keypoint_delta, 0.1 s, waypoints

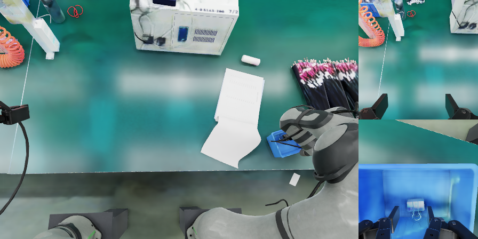R 585 994 221, 0 100 0, -95 0 -30, 47. L -366 546 181, -1 86 50, 100 0 3, 88. Camera 1047, 8 96 29, 100 -8 0

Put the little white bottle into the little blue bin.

R498456499504500499495499497
